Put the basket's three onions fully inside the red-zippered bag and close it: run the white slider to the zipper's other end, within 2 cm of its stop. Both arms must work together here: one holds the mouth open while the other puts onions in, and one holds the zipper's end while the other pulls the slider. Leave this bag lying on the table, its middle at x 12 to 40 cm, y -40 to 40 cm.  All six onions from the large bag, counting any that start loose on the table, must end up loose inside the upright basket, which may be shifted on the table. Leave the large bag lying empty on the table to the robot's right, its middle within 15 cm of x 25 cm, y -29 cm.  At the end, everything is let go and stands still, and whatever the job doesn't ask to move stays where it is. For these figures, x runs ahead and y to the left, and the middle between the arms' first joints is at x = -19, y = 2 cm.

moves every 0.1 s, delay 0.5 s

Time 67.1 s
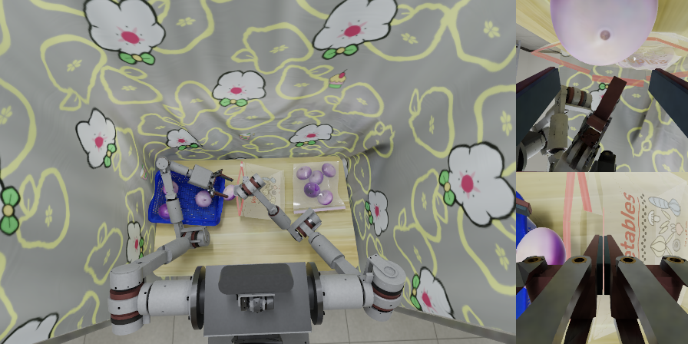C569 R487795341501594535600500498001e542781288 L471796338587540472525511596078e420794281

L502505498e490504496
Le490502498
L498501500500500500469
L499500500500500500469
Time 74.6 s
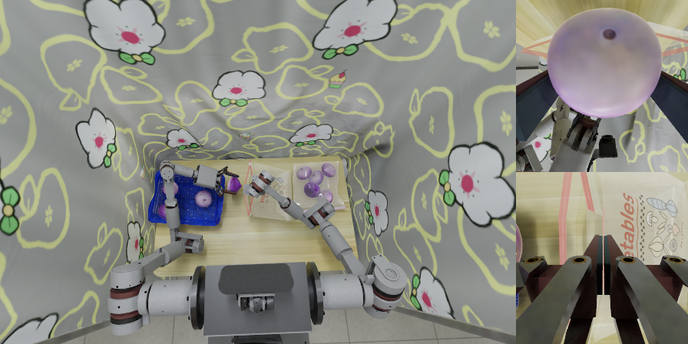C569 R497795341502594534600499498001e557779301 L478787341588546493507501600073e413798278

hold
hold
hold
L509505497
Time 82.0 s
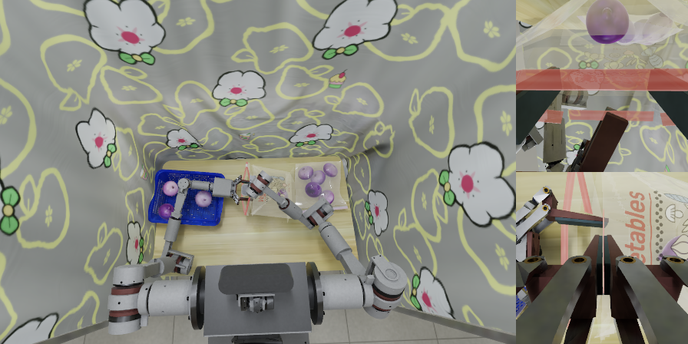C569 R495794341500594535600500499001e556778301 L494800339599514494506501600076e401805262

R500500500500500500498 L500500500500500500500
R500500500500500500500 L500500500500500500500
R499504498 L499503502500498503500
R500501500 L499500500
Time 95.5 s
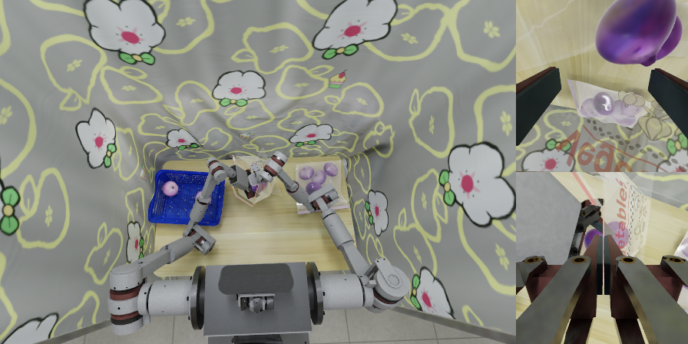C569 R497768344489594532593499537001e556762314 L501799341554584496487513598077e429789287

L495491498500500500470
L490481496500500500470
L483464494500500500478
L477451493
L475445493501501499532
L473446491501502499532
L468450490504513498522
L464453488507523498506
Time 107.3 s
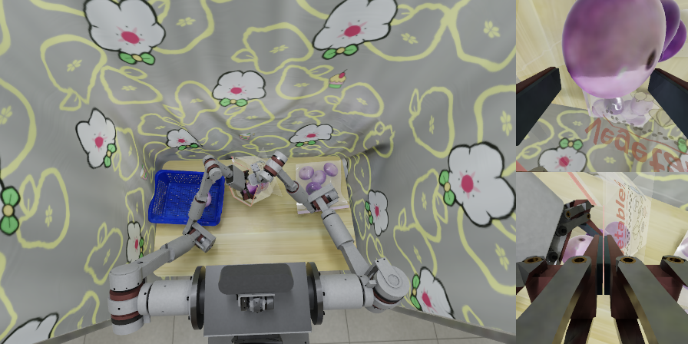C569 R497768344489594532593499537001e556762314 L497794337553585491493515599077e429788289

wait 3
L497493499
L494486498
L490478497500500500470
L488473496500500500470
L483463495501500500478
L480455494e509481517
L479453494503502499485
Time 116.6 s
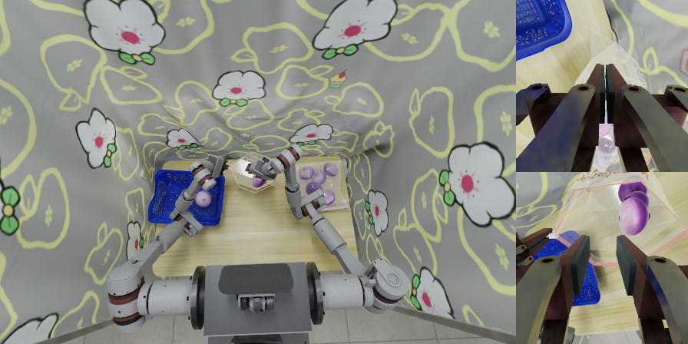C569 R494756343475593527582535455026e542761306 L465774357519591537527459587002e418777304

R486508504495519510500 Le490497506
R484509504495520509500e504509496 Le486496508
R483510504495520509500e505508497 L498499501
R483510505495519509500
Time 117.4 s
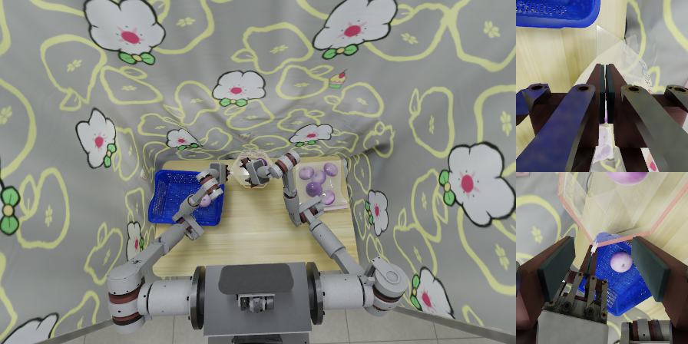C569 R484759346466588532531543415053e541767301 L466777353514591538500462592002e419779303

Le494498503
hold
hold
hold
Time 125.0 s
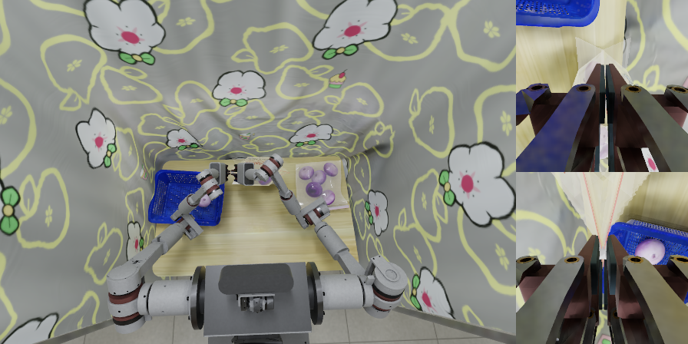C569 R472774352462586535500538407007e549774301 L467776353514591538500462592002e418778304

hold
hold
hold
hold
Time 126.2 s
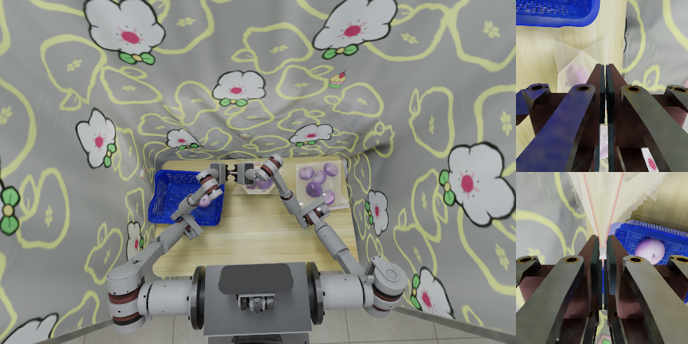C569 R472774352462586535499538407007e549774301 L467776353514591538501462592002e418778304

hold
hold
hold
hold
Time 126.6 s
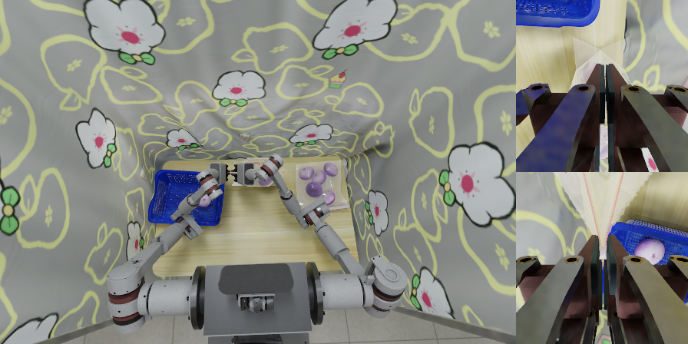C569 R472774352462586535499538407007e549774301 L467776353514591538501462592002e418778304

hold
hold
hold
hold
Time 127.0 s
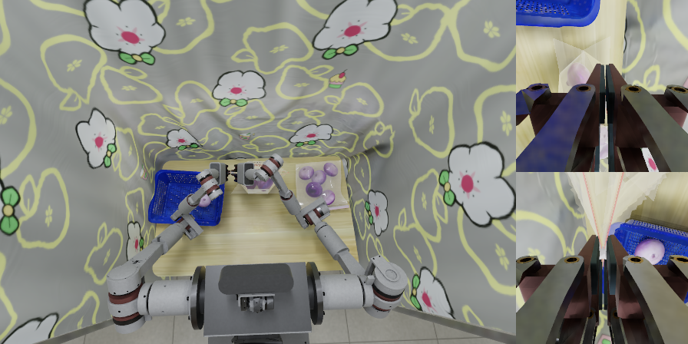C569 R472774352462586535499538407007e549774301 L467776353514591538501462592002e418778304

hold
hold
hold
hold
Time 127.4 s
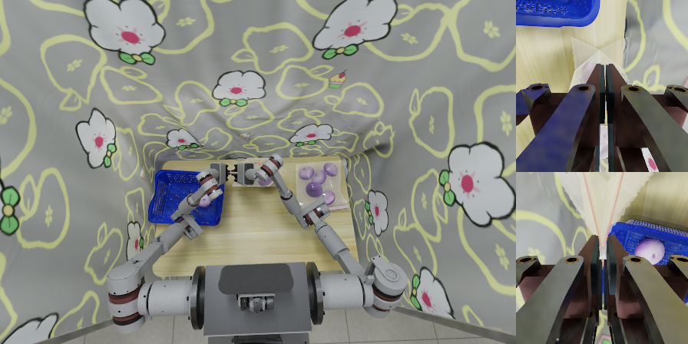C569 R472774352462586535499538407007e550775301 L467776353514591538501462592002e418778304

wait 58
R507500500
R514500500
R520500500
R524500500e522503508
R531500500e527505509
R539501501
R540500500
R539500500
R539500500500501498494
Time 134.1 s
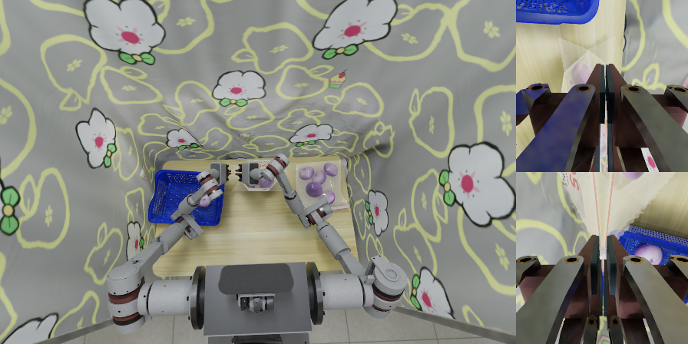C569 R479774352462586535500537407007e555776302 L467776353515591538501461592002e418778304

R540500500500502496494
R539500500500502496494
R539500500500502496494
R540500500500502496494
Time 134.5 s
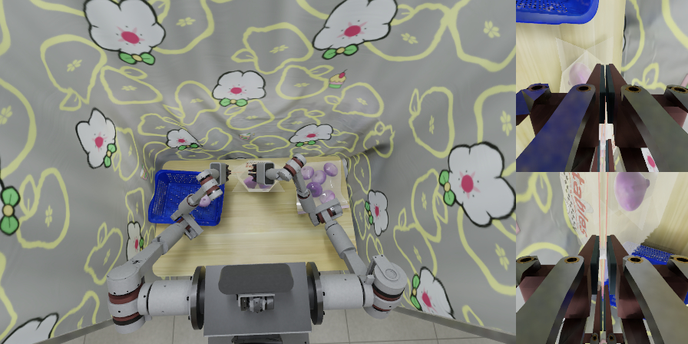C569 R495774352463586535500538407007e565779304 L467776353515591538501461592001e418778304

R540500499500502496494e514503499
R534500500500502497494e509503498
R526500500500502498494
R522500500
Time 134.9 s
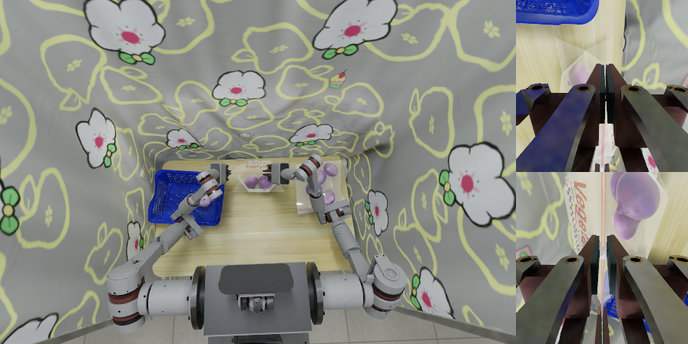C569 R511774352468588535500537407007e573780305 L467776353515591538501461592002e418778304

R520500500500501498494
R518500500
R517500500
R510500500
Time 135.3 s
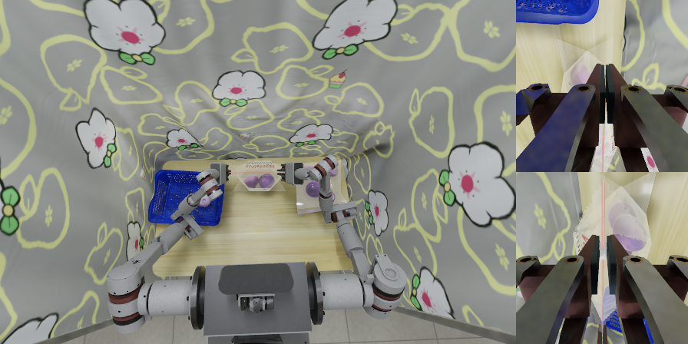C569 R526774353473589536501538408007e579781306 L467776353515591538500461592001e418778304

R503500500e497501499
Re495500499
hold
hold
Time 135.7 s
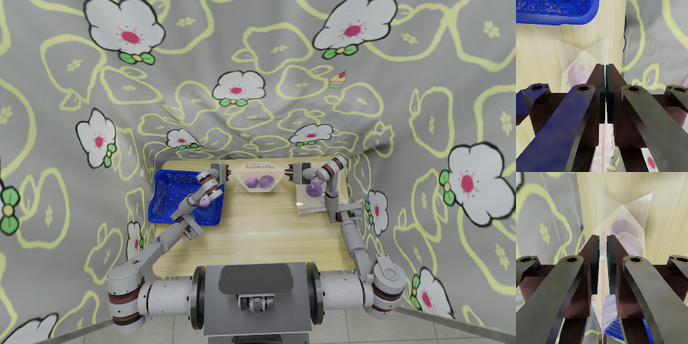C569 R533774353475590537501538407007e583781306 L467776353515591538500461592001e418778304

hold
hold
hold
hold
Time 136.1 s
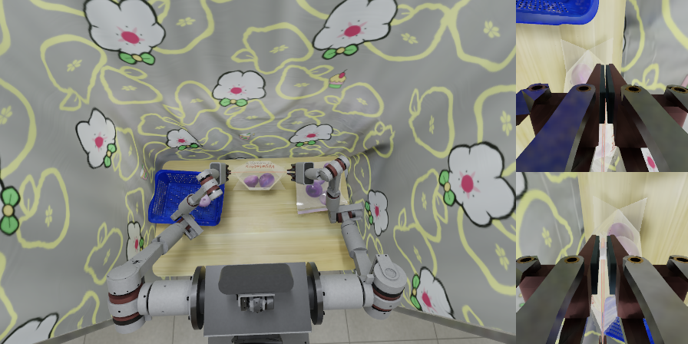C569 R534774353475590537501538408007e583781306 L467776353515591538500461592001e418778304

hold
hold
hold
hold
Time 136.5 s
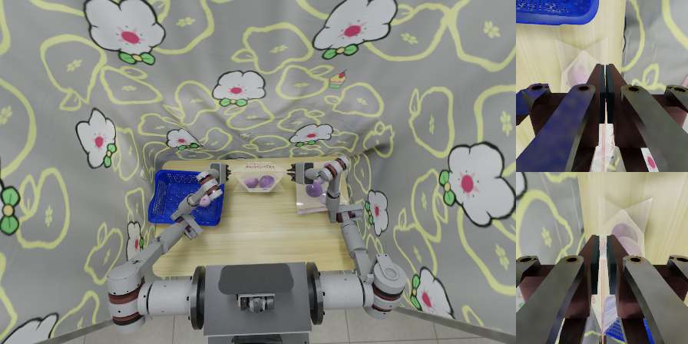C569 R534774353475590537501538408007e583781306 L467776353515591538500461592001e418778304

hold
hold
hold
hold
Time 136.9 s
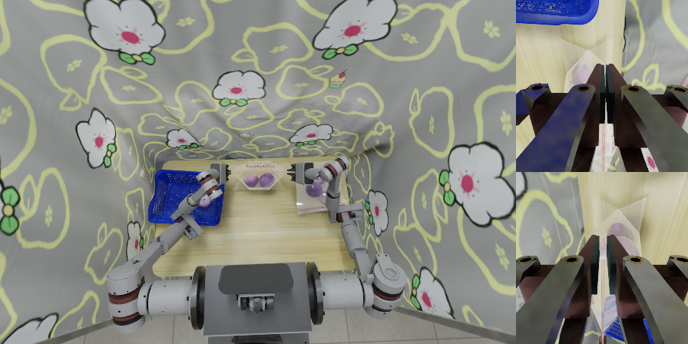C569 R534774353475590537501538408007e583781306 L467776353515591538500461592001e418778304

hold
hold
hold
hold
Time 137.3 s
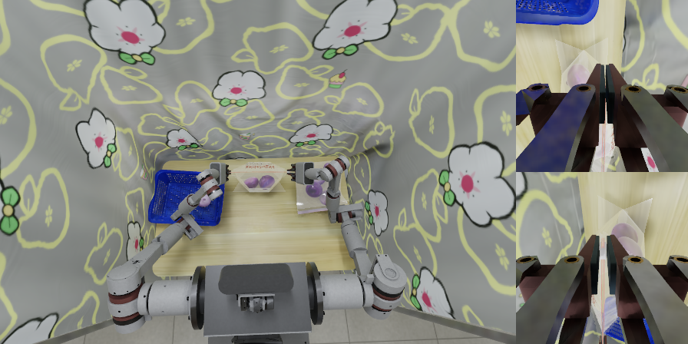C569 R534774353475590537500538408007e583781306 L467776353515591538500461592001e418778304

hold
hold
hold
hold
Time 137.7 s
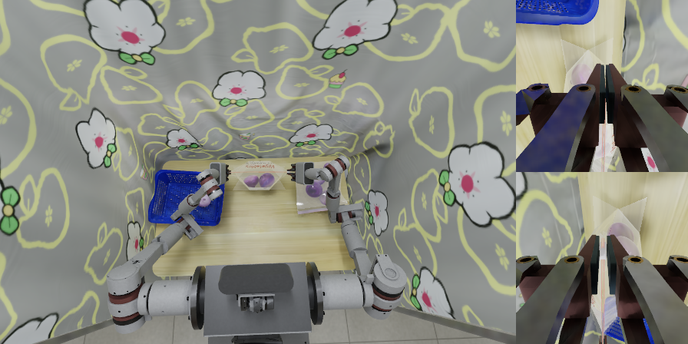C569 R534774353475590537500538408007e583781306 L467776353515591538500461592001e418778304

hold
hold
hold
hold
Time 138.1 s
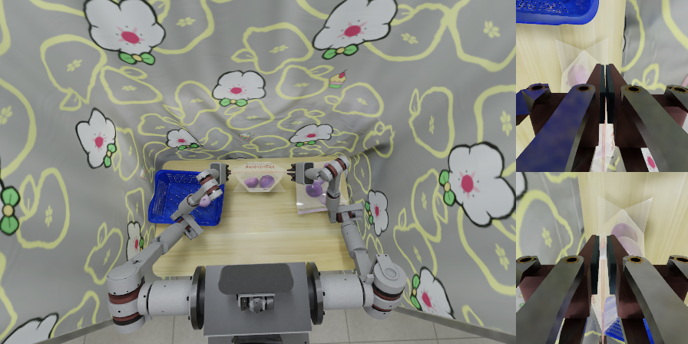C569 R534774353475590537500538408007e583781306 L467776353515591538500461592001e418778304

hold
hold
hold
hold
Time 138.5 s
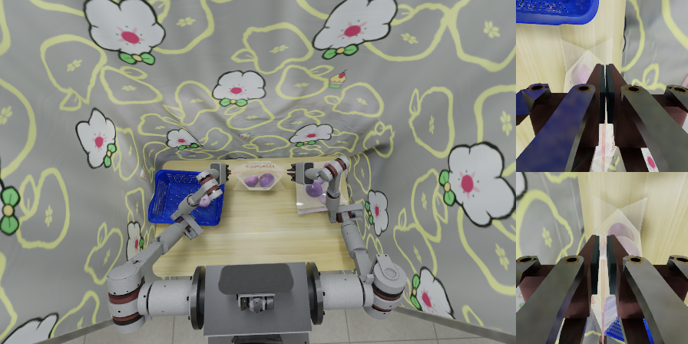C569 R534774353475590537500538408007e583781306 L467776353515591538500461592001e418778304

hold
hold
hold
hold
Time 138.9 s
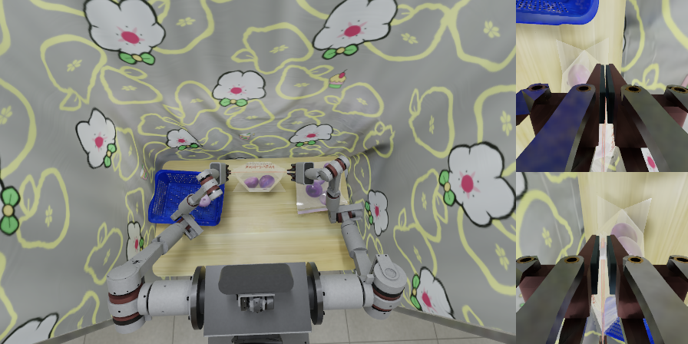C569 R534774353475590537500538408007e583781306 L467776353515591538500461592001e418778304

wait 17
R500500500500500499529
R500500500500500499529
R500500500500500500523
R500500500500500500505
hold
hold
hold
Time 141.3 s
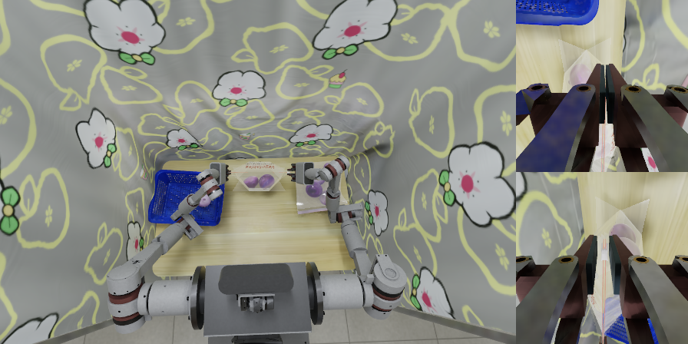C569 R534774353476590537500538407029e583781306 L467776353514591538502461592002e418778304

R503495498500500500511
R506490496500500500511
R508478492500501499507 L498505510502496500499
R510470488 L496509521504492500499
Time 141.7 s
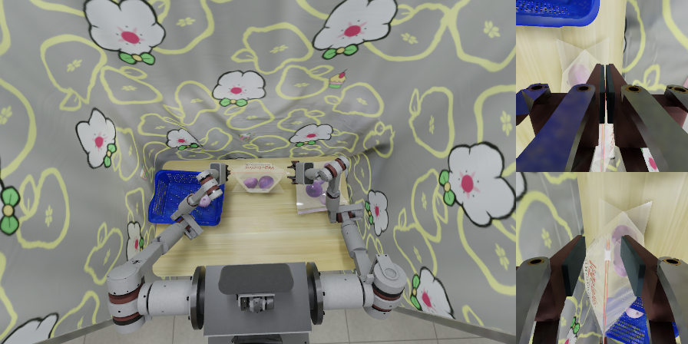C569 R534774353476590537500538407034e583781306 L467776353514591538501461592002e418778304

R504474492501501497500 L496516519507489501499
R498482495501501496500 L497522514510488501499
R497491497e488491505 L501528495516492502499
R499497500e492499500 L504532478522495504499e486545448
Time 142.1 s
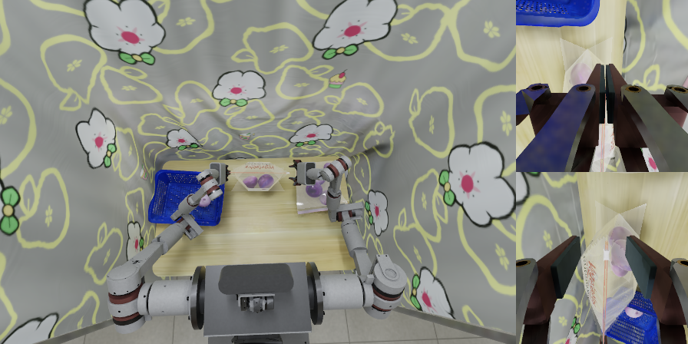C569 R538770351478591536499537407043e583778309 L467776355514591540498460592002e417779303

L506536469522497505499e497553425
L500500500500500500499
L500500500500500500500
L502484511509498498499
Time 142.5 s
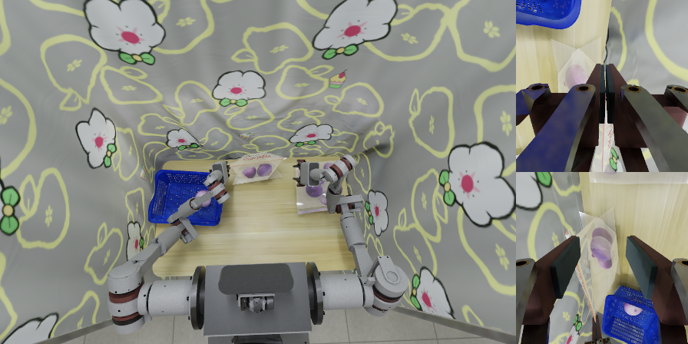C569 R539762348482591538500539408044e580772314 L466783361505582558484444581002e413785297

L501503498
hold
Le494496506
Le494496506
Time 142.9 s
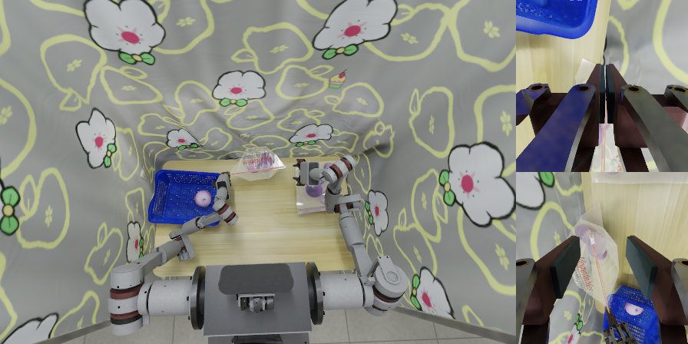C569 R539762348482591538500538408044e579771314 L465785360501572569481432571001e412794285

hold
hold
hold
hold
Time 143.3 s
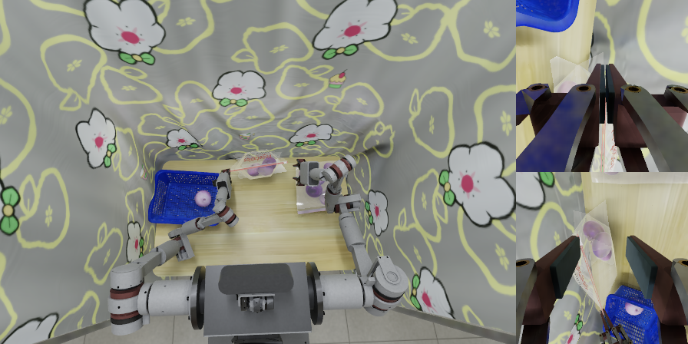C569 R539762348482591538500538408044e579771314 L465787359500572570482431570001e411794286

hold
hold
hold
hold
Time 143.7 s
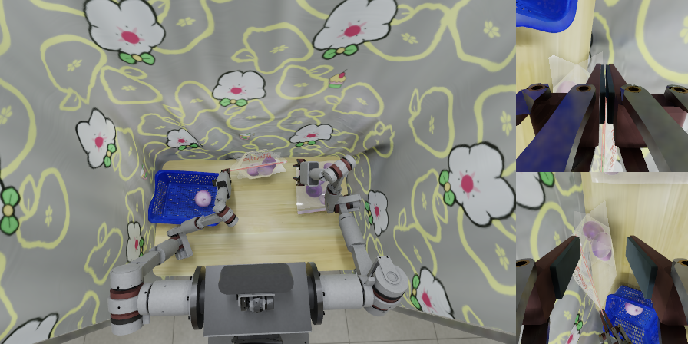C569 R539762348482591538500538408044e579771314 L465786359500571570483431570001e410793287

L501504495502500501499
L503508489503500501499
L504513485504501502499e505519468
L504515484505500502499e512526451
L505519481504500501499
L504519481504500502499
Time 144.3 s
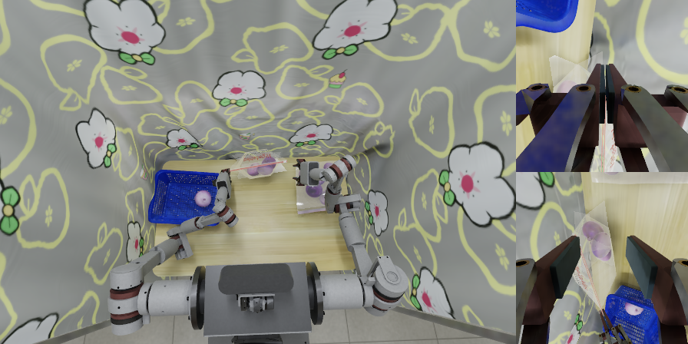C569 R539762348482591538500538408044e579771314 L465786359499570571482430569001e410795284

L503521482504500502499e514521434
L504523482504500502499e509516434
L503525482504500502499
L503525482504500501500
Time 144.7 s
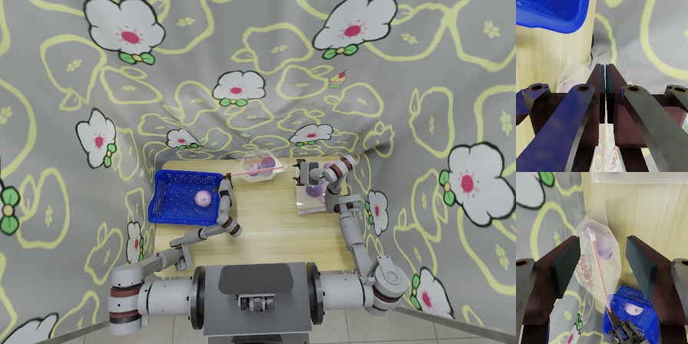C569 R539762348482591538500538408044e579771314 L467790354498565576484425564002e412801273

L502525483504500501500e494505451
L502526483503499502499e495503454
L502527483503499502499
L503525485504500501499
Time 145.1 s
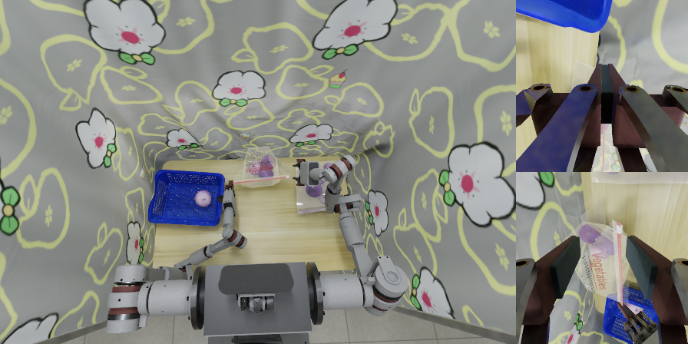C569 R539762348482591538500538408044e579771314 L469798348496559581486420558000e416808249

L502521488504500501499e496498463
L501518489503500502499e504496458
L500513492
L500504497
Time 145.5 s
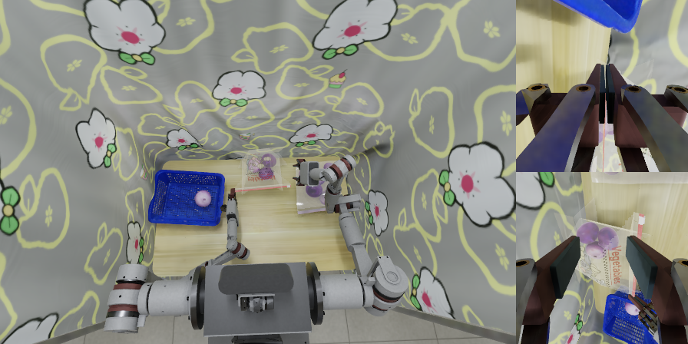C569 R539762348482591538500538408044e579771314 L470809340494552585487415551002e414810229

hold
hold
hold
L500504496501500500500
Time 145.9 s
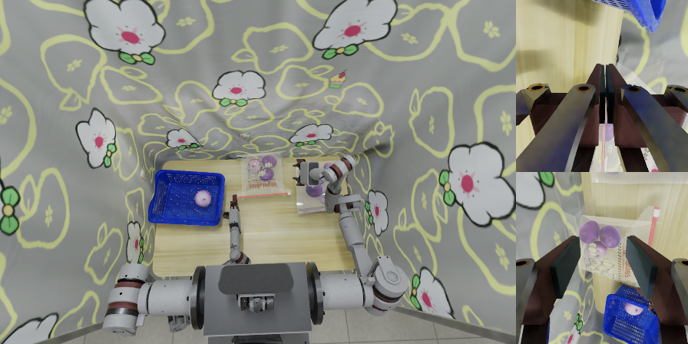C569 R539762348482591538500538408044e579771314 L472817336494549587489413548001e412810218

L500507492502499500500
L499511488503499501500e502494469
L500513486504499502499e504492461
L499515485503499501499
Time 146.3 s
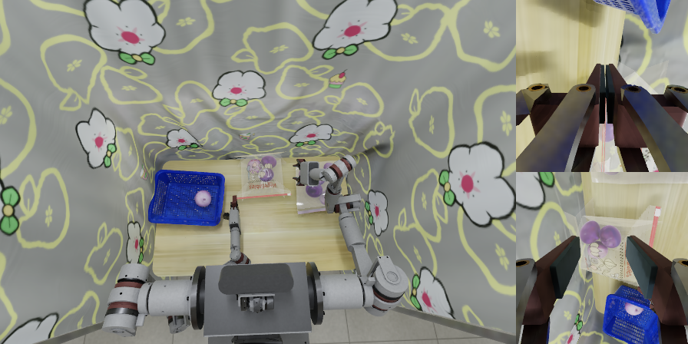C569 R539762348482591538500538408044e579771314 L471817336494549587489413548001e412809217

L499510489503500501499
L499505494501500501531e505494482
L500502498500500500531e510495484
L499502499499499500523
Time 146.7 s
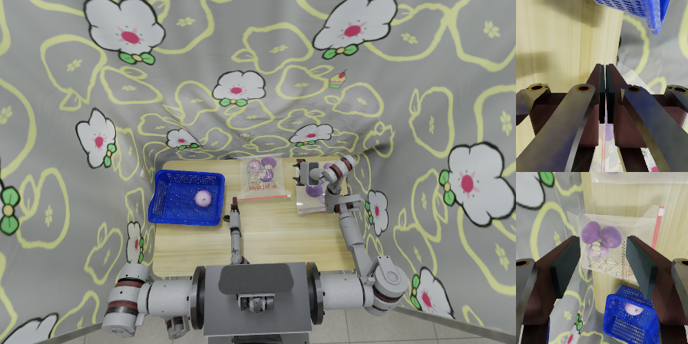C569 R539762348482591538500538408044e579771314 L472820332492544589489411543002e411808210

L500501500500500500506
hold
hold
hold
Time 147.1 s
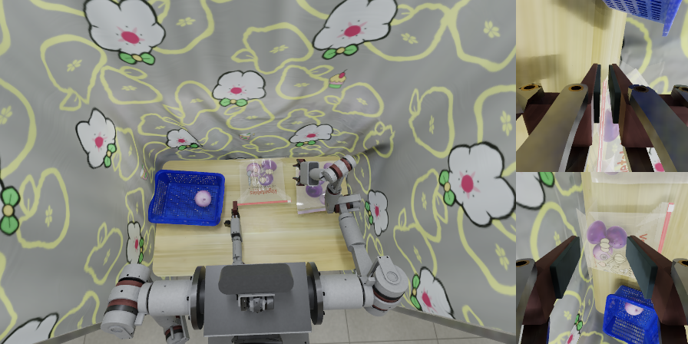C569 R539762348482591538500538408044e579771314 L472823329492542590489410541026e412806203

L500498492
L499497484
L498497473498500500500e506485463
L496497466e507480452
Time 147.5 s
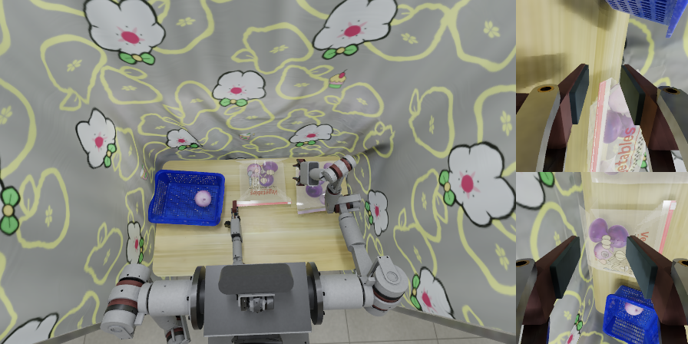C569 R539762348482591538500538408044e579771314 L472823329491542590489410541030e413806201

L491501463497501508500
L487502464498503518500
L485502462499503521500e497479464
L484504459499503522500e497475459
L482506458498503522500
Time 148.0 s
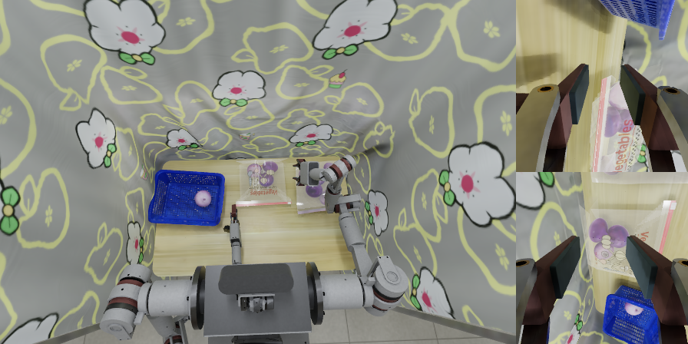C569 R539762348482591538500538408044e579771314 L471820319491543590489410542030e413802191

L483505459499504522500
L487503469499503517500e494479473
L492503479499502511500e502479475
L495502489499501505500
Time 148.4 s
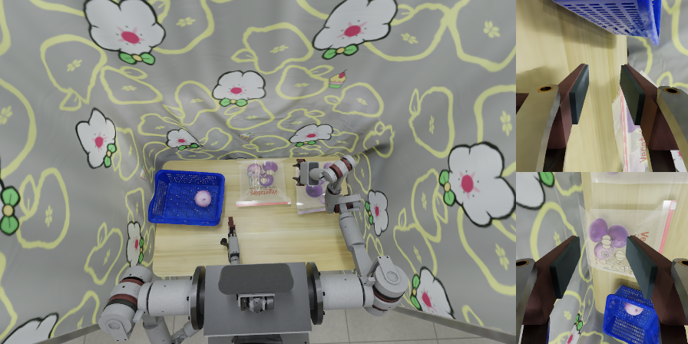C569 R539762348482591538500538408044e579771314 L466821305484541590514411544030e412795178

L499502496
hold
hold
hold
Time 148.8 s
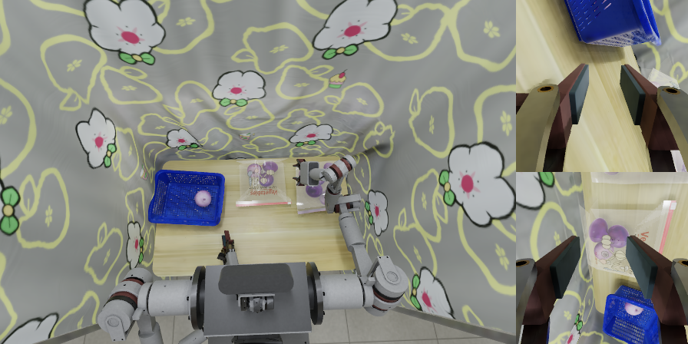C569 R539762348482591538500538408044e579771314 L460822291476537590540420544030e409787167

Re500500500
R500502500500498499500e500502499
R500504500500496498500e499503497
R501506499500495498500e498505496
R501508499500494497500e498507494
R502511499500492496500e498508493
R502513498499490495500e498509492
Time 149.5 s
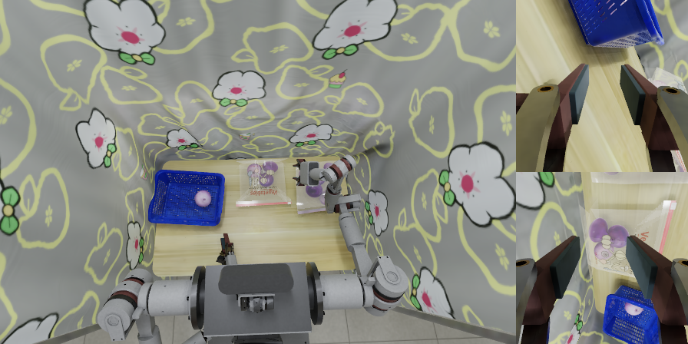C569 R539762348482591538501539408044e578772314 L459823289476538589543421545030e410785164

R502514497499489495500e497510491
R502515497500488495500e497511489
R503517496499488495500e496512488
R504518496499487494500e496512487
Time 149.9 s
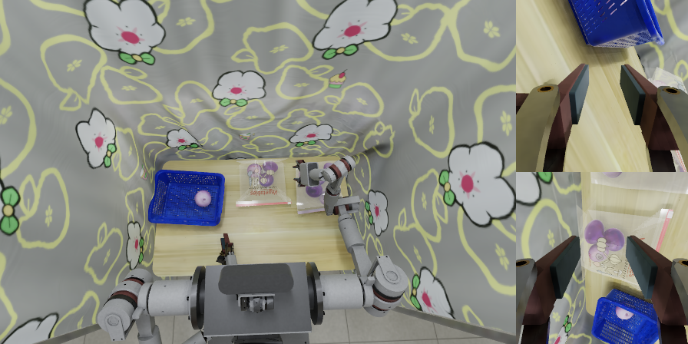C569 R539766348483592536513538408044e578774312 L459823289476538589543421545030e410785164

R503519495499485493500e496512487
R504520494498484493500e496513486
R504521494498484494500e496513485
R504522493498483494500e496514483
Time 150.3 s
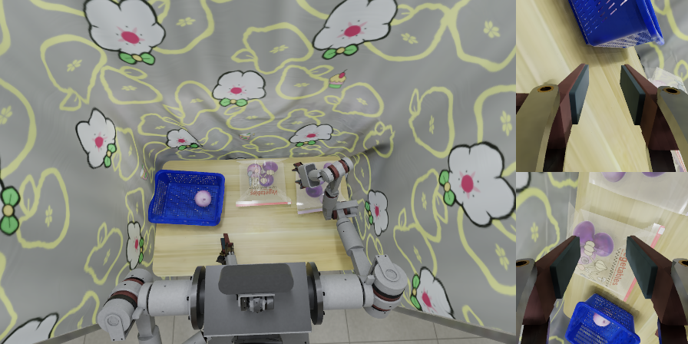C569 R540771347484593533530536412044e577778308 L459823289476538589543421545030e410785164

R505522491498483493500e495513483
R506522491497483494500e495513483
R506523490497482494500e495513482
R506523489497482494500e496512482
